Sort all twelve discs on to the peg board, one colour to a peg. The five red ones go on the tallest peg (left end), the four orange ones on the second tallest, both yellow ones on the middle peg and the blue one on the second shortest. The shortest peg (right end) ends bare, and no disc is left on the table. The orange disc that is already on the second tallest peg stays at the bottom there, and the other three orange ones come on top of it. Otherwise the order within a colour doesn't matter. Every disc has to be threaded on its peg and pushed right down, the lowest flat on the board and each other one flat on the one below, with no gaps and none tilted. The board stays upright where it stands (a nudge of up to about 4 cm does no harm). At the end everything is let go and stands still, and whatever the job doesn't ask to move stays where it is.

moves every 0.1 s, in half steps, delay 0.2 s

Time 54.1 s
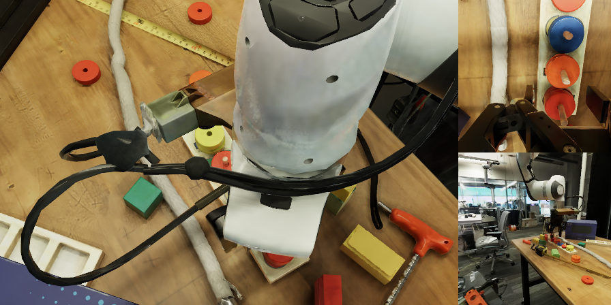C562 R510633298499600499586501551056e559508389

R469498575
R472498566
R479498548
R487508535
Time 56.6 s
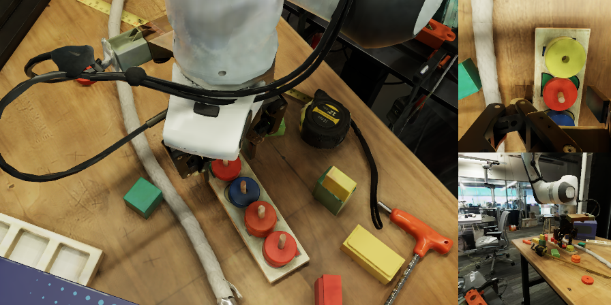C562 R499639318500600500586500550056e557505396

hold
hold
hold
hold
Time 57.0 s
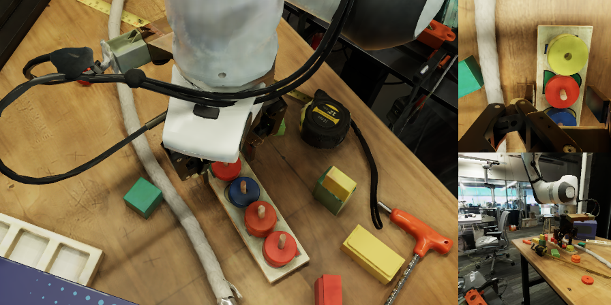C562 R499639318500600500586500551056e557506396

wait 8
R502500502500500498463
R502500502500500500463
R500498502500500500465
R500498502500500500475
R500498502500500500483
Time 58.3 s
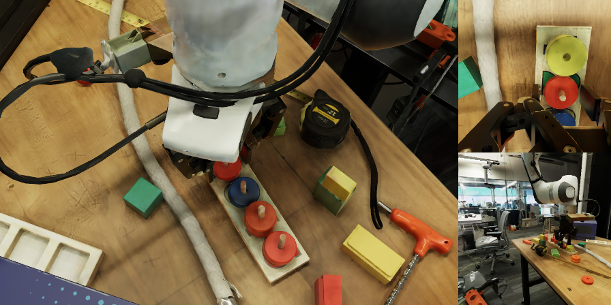C562 R499639318500600500586500550040e557506396

R500498502500500500483
R500498502500500500483
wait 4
R504492504
R505484509
R505476509
R505468507
R505462507
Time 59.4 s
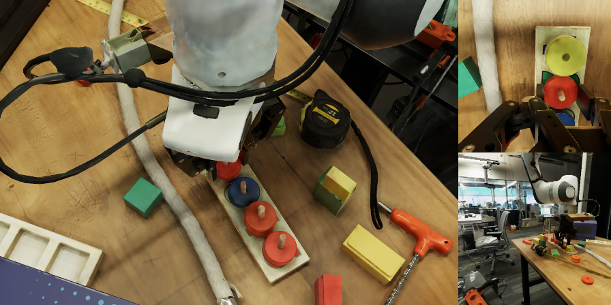C562 R499638318500600500586500550036e557505396

R506458505
R502458502
R498460498
R505468486
